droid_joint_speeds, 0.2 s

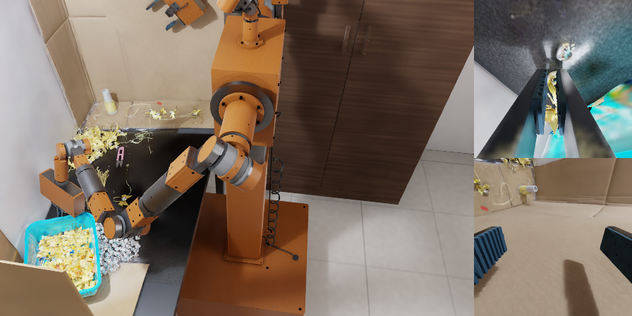R joints 84 102 -75 -141 20 20 88, 376 -366 426, 78 -1 -63, 63 2 78, 88. L joints -129 -85 144 -76 -17 98 67, 594 272 20, 20 20 -96, -90 43 -9, 8. Camera -106 989 1196, 10 -67 -74, -99 -14 0

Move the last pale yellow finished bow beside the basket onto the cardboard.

[0.00, 0.00, 0.00, 0.00, 0.00, 0.00, 0.00, 0.00, -0.01, -0.02, 0.02, 0.04, 0.00, 0.00, 0.02, 0.98]
